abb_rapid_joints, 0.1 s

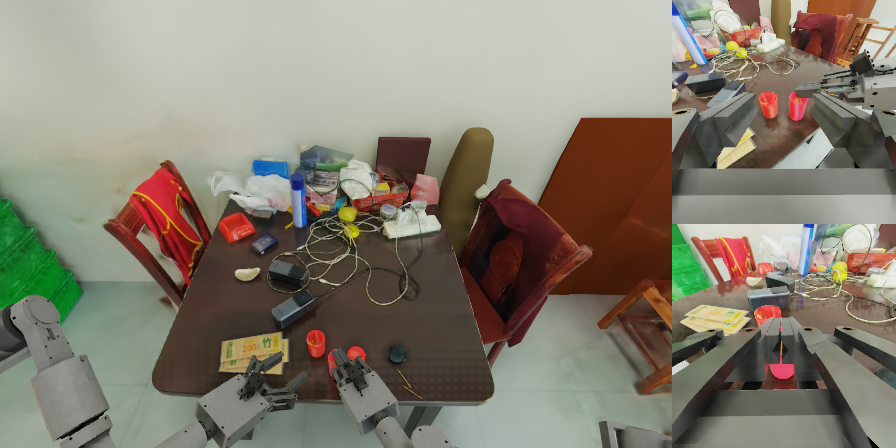R joints 108 -96 -145 -75 -48 48 77, 473 -7 99, 82 39 -43, 43 -90 -1, 1. L joints 45 70 41 -109 43 87 -121, 414 104 172, 68 -57 -45, -64 -77 0, 60. Torso joints 88. Base. Camera 105 -1 900, 73 0 -68, -1 -100 0
T_ROB_R: MoveAbsJ [108.4,-95.7,-145.1,-75.2,-48.4,48.0,77.3], vmax, fine, tool0;
T_ROB_R: g_MoveTo 1.4;
T_ROB_L: MoveAbsJ [44.5,70.2,40.6,-108.9,43.1,87.1,-121.0], vmax, fine, tool0;
T_ROB_L: g_MoveTo 60.0;
Set_torso [88.0];
Set_base [0.0,0.0,0.0];

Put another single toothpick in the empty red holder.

T_ROB_R: MoveAbsJ [108.4,-95.8,-145.2,-74.7,-48.8,47.8,77.9], vmax, fine, tool0;
T_ROB_L: g_MoveTo 61.6;
